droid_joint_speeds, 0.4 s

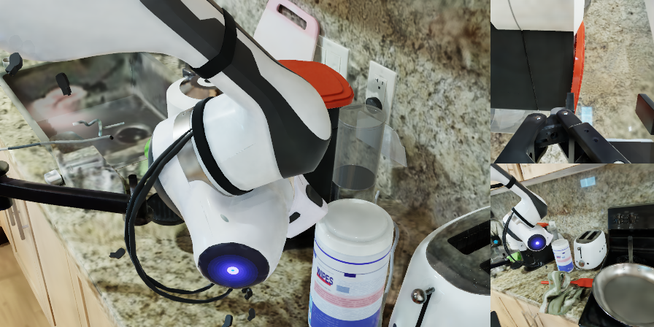R joints 33 16 -14 -130 128 111 -62, 571 376 331, 40 92 -1, -1 2 100, 65. Camera 347 -357 742, 19 81 -55, 97 -23 0

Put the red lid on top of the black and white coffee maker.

[-0.01, 0.00, 0.00, 0.00, 0.00, -0.02, 0.01, 0.27]
